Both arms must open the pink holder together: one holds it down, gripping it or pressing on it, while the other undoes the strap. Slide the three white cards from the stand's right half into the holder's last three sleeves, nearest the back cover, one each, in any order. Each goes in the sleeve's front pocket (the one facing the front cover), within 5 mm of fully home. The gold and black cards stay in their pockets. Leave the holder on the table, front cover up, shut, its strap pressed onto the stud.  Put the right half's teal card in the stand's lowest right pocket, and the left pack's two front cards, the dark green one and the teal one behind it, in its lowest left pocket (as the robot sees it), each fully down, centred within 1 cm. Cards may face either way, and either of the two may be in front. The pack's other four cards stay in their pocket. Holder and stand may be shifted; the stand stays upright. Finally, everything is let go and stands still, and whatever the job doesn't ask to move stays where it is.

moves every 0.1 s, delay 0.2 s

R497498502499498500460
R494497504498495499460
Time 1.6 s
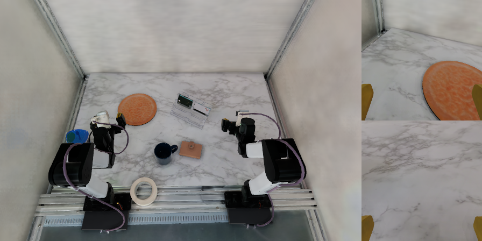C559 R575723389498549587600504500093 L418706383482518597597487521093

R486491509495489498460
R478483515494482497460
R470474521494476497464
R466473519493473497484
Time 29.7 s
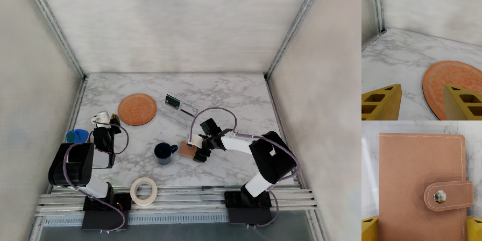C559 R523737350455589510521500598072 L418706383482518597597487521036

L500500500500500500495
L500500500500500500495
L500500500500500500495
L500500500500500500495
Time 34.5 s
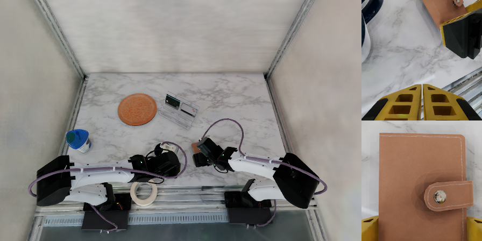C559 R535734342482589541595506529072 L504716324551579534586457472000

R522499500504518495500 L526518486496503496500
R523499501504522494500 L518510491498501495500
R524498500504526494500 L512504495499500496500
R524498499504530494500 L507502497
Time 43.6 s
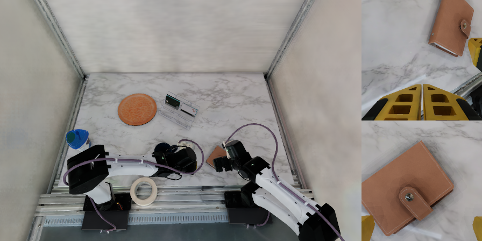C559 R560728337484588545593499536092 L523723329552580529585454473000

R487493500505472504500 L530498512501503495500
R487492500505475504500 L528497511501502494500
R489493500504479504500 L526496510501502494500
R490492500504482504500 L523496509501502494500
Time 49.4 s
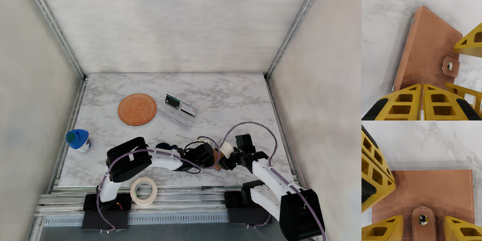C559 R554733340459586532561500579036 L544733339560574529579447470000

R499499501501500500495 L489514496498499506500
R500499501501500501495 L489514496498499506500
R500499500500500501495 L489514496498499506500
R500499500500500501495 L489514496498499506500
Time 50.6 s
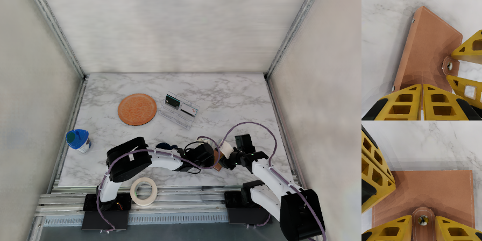C559 R554733340459586532561499579021 L544733339560574529579447470000

R500493498508499511500 L489514496498499506500
R501491498512499514500 L489514496498499506500
R501489498512498514500 L489514496498499506500
R501488499512497512500 L489514496498499506500
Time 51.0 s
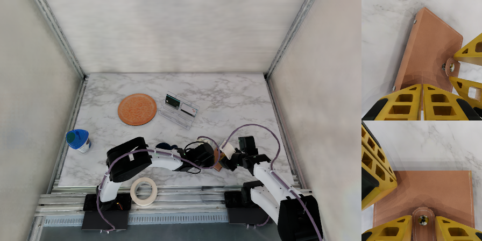C559 R554732339452580537562501578021 L544733339561574530579447470000

R502488499510496508500 L489514496498499506500
R503488497508496506500 L490513497498499506500
R504490496506497503500 L489513496499500506500
R505492495504497501500 L489513496498500506500
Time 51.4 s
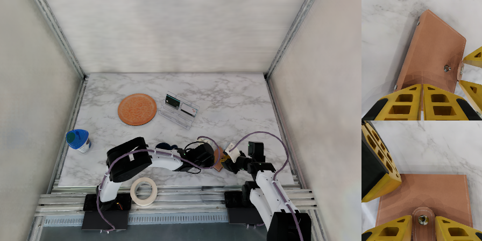C559 R556729338443570544562502578021 L545732339561573530579446470000

R505494495502498500500 L489514496498500506500
R503496496 L489514496498500506500
R502496498 L489513496498500506500
R501496500 L489513496498500506500
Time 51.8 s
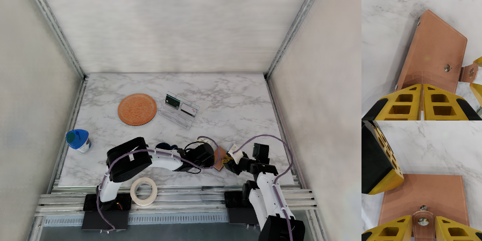C559 R557728337442567546562500579021 L545732339561573530579446470000

R500495500 L489513496498500506500
R500495501 L489513496498500506500
R500495501 L489513496498500506500
R500495501 L489513496498500506500
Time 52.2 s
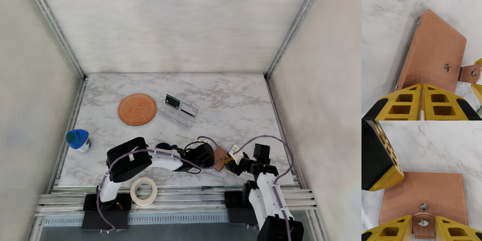C559 R557728337442567546561500579021 L544732339561573530579446470000

R499495501 L489513496498500506500
R499496501 L490513496498500506500
R499497502 L490513496498500506500
R499497502 L490513496498500506500
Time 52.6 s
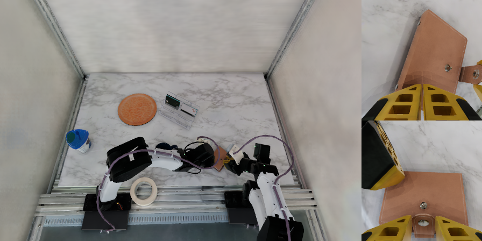C559 R558727336442568545561500579021 L544732339561573530579447470000

R499497502 L490513496498500506500
R499497502 L490513496498500506500
R500498502 L490513496498500506500
R500498502 L490513496498500506500
R499498502 L490513496498500506500
R499498502 L490512496498500506500
R500498502 L490513496498500506500
R500498502 L490513496498500506500
R500498502 L490513496498500506500
R499498502 L490513496498500506500
R499498501 L490513496498500506500
R499499502 L490513496498500506500
R500499501 L490513496498500506500
R500499502 L490513496498500506500
R500499501501499500529 L490513496498500506500
R499499501501499500529 L490513496498500506500
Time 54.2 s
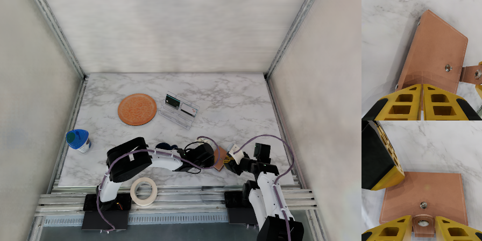C559 R558727337442568545561500579021 L544732339561573530579447471000

R501502499499500499516 L490512496498500506500
R501508494497501498500 L490512496498500506500
R502509494496501498500 L490512496498500506500
R502509494496501498500 L490512496498500506500
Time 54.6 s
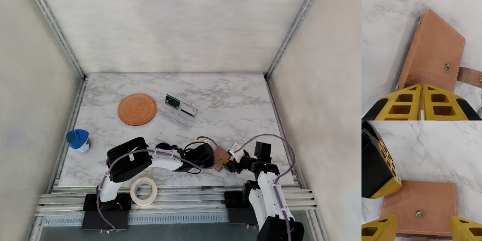C559 R557724339440565547560497580049 L544733339561574530579447471000

R502509493496501498500 L490512496498500506500
R503508493496501498500 L490512496498500506500
R507506489495503497500 L490512496498500506500
R511503485494504496500 L490512496498500506500
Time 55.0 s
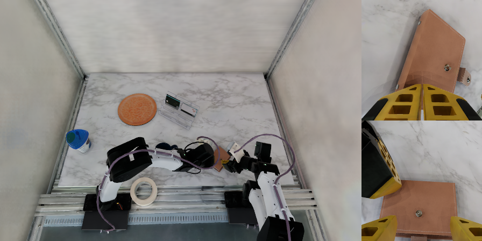C559 R557725338441565547560497580049 L544733339561574530579447471000

R513500486491506497500 L490512496498500506500
R513497489489507497500 L490512496498500506500
R511495496485507500500 L490512496498500506500
R510498500480508502500 L490512496498500506500
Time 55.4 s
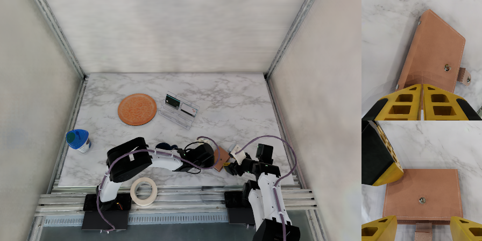C559 R560726335444569546564500577049 L544733339561574530579447471000

R509501503476510505500 L490511496498500506500
R509500506475511505500 L490511496498500506500
R509498508476513506500 L490504496498500506500
R509498508476513506500 L490498496498500506500
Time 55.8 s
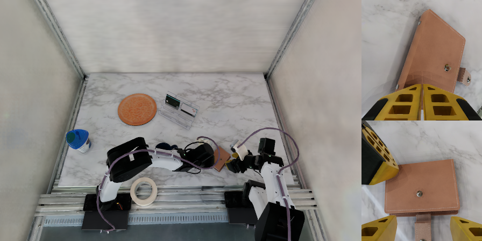C559 R562725337445576534569518570049 L544733339561574530579447471000

R509498506475514506500 L489493499498501506500
R509498505474514506500 L487488502498502506500
R508498504474514506500 L486487506498503506500
R507499502473513506500 L486487508499505505500
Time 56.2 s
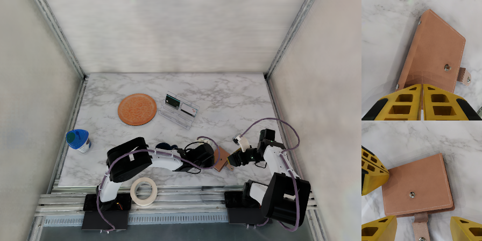C559 R565725341443579522574537556049 L544733339560574530580447471000

R506499500472513507500 L489487509499504503500
R506498500471513507500 L491487508500503502500
R506497500471513507500 L493486508
R506497498471513507500 L493487508
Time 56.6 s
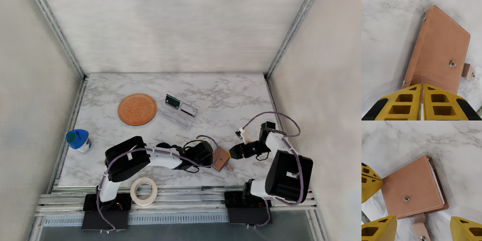C559 R567726344440580510576553538049 L542733339559576526580449469000

R504499495473512507500 L493487508
R502502493476510506500 L493487508
R499501490481507505500 L493487508
R498501490486505503500 L493487508
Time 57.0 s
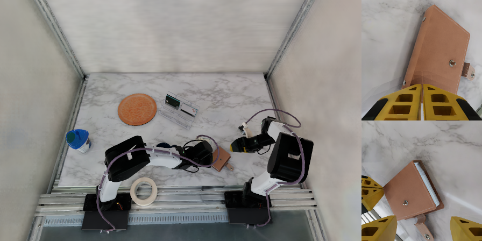C559 R569726347437578501576561521049 L542733339559576526580449468000

R497502490490504502500 L493487508
R497504491491503502500 L493487508
R497506491492503502500 L493487508
R497506491493502502500 L493487508
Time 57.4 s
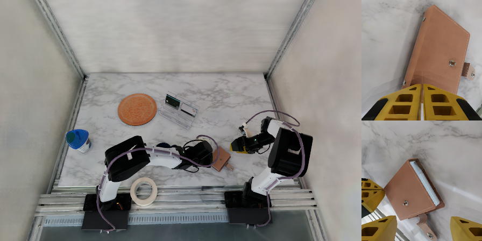C559 R569727347436577497576564513049 L542733339559576526580449468000

R498504492494502502500 L493487508
R497503491493502502500 L493487508
R497503490493502502500 L493487508
R497503490493502502500 L493487508
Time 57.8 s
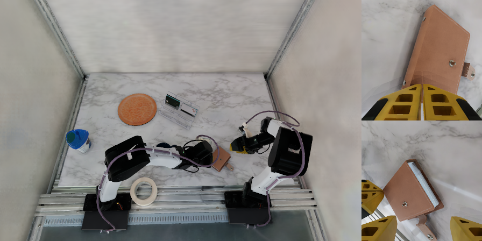C559 R569728347436577497576564512049 L542733339559576526580449468000

R497503490494502502500 L493487508
R497503491494501502500 L493487508
R498502492495501502500 L493487508
R498500495497501501500 L493487508
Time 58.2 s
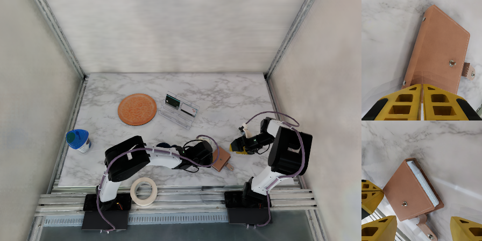C559 R568729346435576496576565510049 L542733339559576526580449468000

R498499496 L493487508
R498498496 L493487508
R499497498 L493487508
R500497499 L493487508
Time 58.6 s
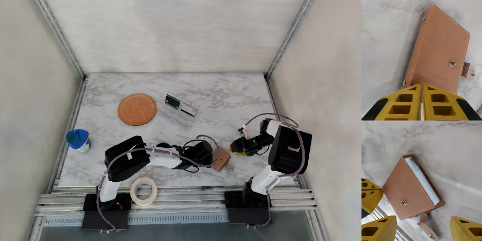C559 R568729345435576494575565507049 L542733339559576526580449468000

R500498499 L493487508
R500498500 L493487508
L493487508
L493487508
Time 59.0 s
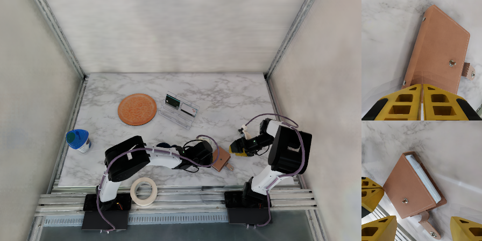C559 R568729344435575493575566506049 L542733339559576526580449468000

L493487508
L493487508
L493487508
L493487508
L493487508
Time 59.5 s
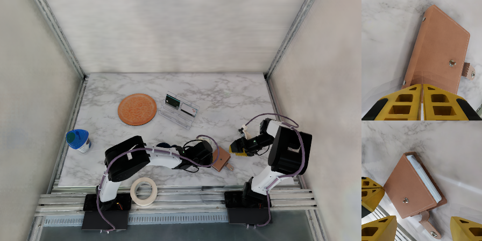C559 R568729345435576494575565507049 L542733339559576526580449468000

L493487508
L493480508
L493473508
L495471512
L499468516
L502469515
L504469514503500497500
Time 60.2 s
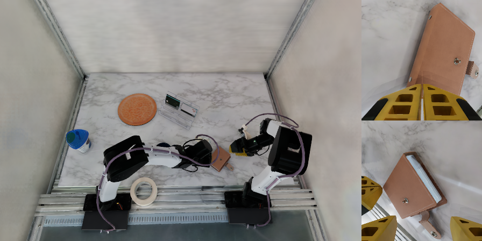C559 R568729345435576494575565507049 L540733339556579525582452469000

L506469512503501495500
L509468510504501494500
L510468509504501493500
L511467509504501493500
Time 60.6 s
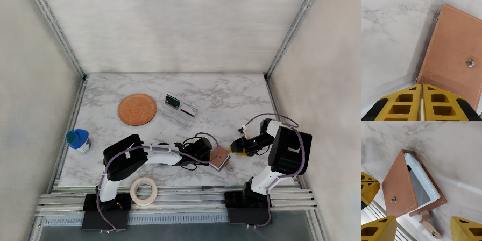C559 R568729345435576494575565507049 L538733340553581524584454470000

L511469508503501493500
L513470507504501492500
L515471507504501491500
L513477505503501492500
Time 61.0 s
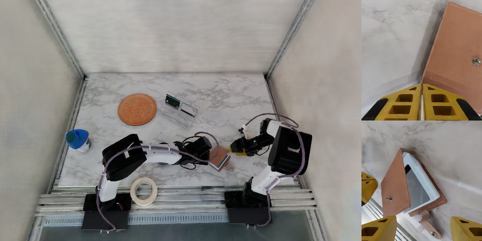C559 R568729345435576494575565507049 L537731341551582524585456470000

L510487504502500494500
L507495502501500496500
L505498502
L504499501
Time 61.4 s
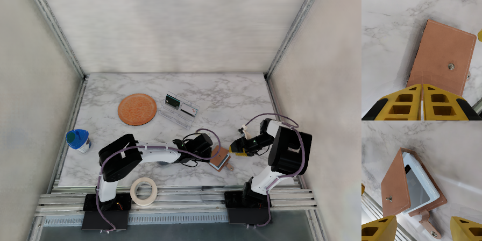C559 R568729345435576494575565507049 L540726342555579526582453468000

L503500500
hold
L500503500
L499503499
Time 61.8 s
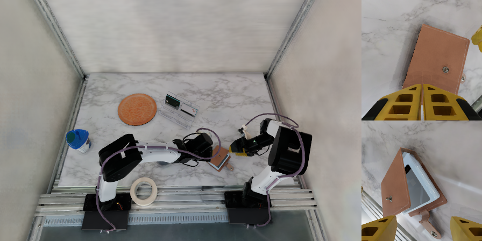C559 R568729345435576494575565507049 L541724343557577527581451468000

L499503499
L498504499
L498504499
L499503499
L499503499
L499503499
L499503499
R495499499 L489505492
R489498499500501500500 L480506485499501501500
R485498499 L472506478498502502500
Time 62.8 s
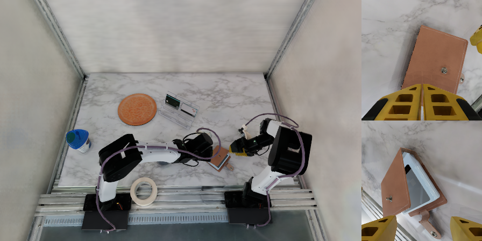C559 R568729344435576494575565507049 L541724343558577527581451468000

R484499502 L471500476
R485500505 L479493480
R486501506 L483494482
R488501507 L491496486
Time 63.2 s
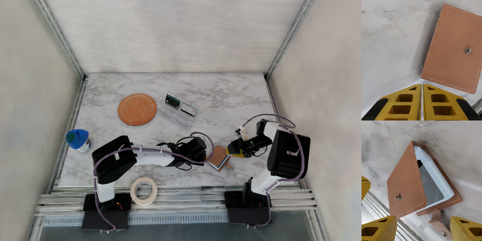C559 R563728342435575492575566506049 L531728338555580526583453469000

R491501508502503500500 L494497489
R492498511502505500500 L497497492
R492494512503506500500 L498497493
R490491514503509500500 L498497494
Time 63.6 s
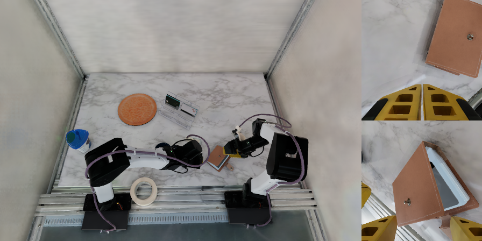C559 R559728342435575493575566504049 L529727335556579525582452468000

R488490515503512500500 L498497494
R485491515502516500500 L498497494
R482491516502518501500 L498497494
R480492519502521501500 L499497495
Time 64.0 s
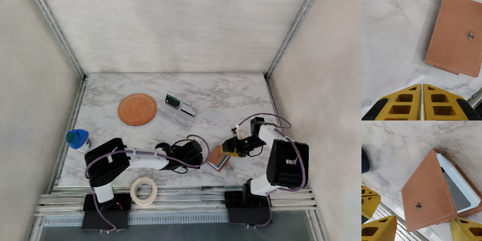C559 R556724343435576499576565498049 L529727335556579525582452468000

R479493522502522501500 L499498497
R479494526502523501500
R481494530503524501500
R483497534504523500500
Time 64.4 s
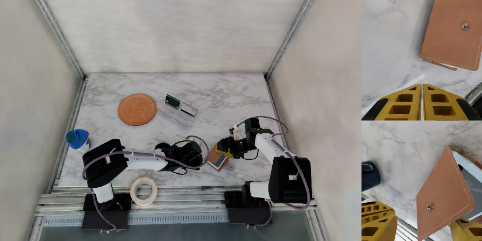C559 R549723343435575508574566486049 L529726334557578525581451468000

R485498537505523499500
R486500539505521498500
R487500540507521498500
R488502541508519498500
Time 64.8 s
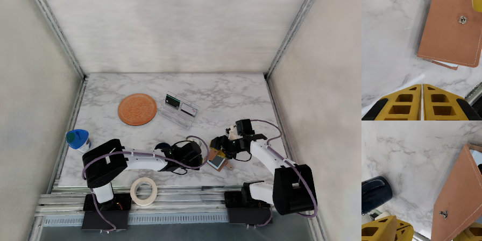C559 R542723346437575517570565470049 L529726334557578525581451468000

R488506540508518498500
R489510539507514498500
R490512538508511499500
R492514535508509499500
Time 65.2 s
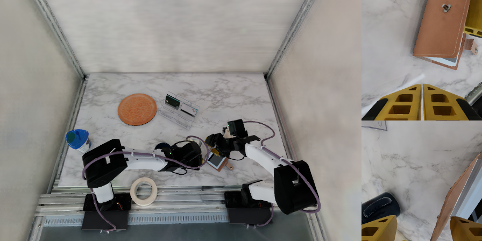C559 R537725351440576524566564461049 L529726334557578525581451468000

R492514533509507499500
R493511529510505499500
R494508527510504499500
R497504524510504499500
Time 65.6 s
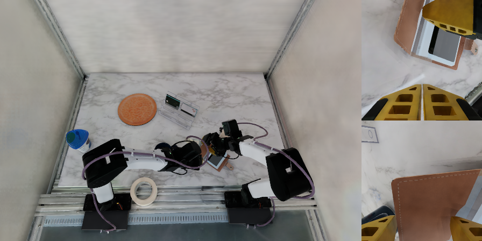C559 R535731355441577525565563458049 L529726334557578525581451468000

R498500522509503499500
R499498520509503499500
R499499519508503498500
R500499518508503498500
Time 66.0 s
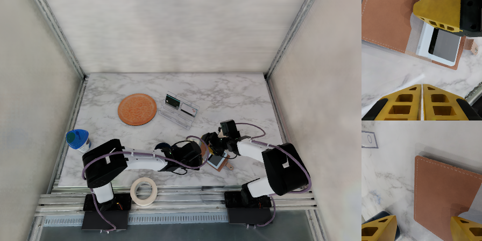C559 R534732356441576527564564459049 L529726334557578525581451468000

R501498517508503498500
R504492513507502499500
R507485508506500500500
R515476501505498500500
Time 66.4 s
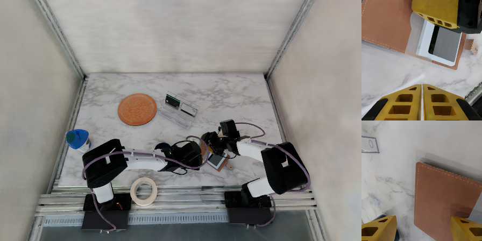C559 R534733357442576529565564459049 L529726334557578525581451468000

R521468495505496500500
R526468486505493500500 L500501500500501501500
R528474479504490501500 L500501501
R521481480503490501500
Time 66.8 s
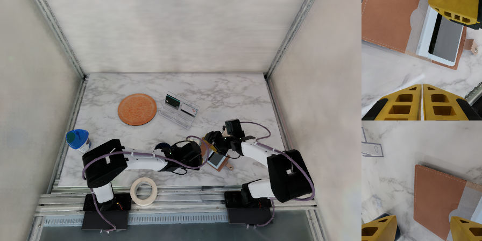C559 R541727356444576532565565459049 L529726334557578525581451468000

R521489476502488501500 L502502501499503503500
R521494472502487501500 L503502502498504506500
R523496472502487501500 L504503503498505507500
R518497474503488501500 L505504502497505507500
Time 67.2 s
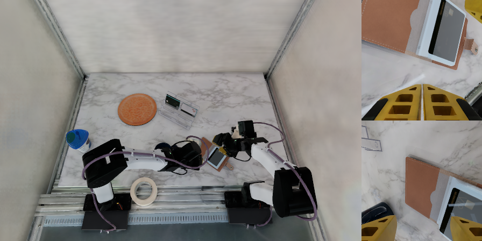C559 R549725351443577530567564462049 L529726334557579525581452467000

R512498475502488502500 L503512501496506511500
R509498478503489502500 L501519501494507514500
R508497481503490502500 L500521502494507515500
R505497484503491503500 L498521502494506514500
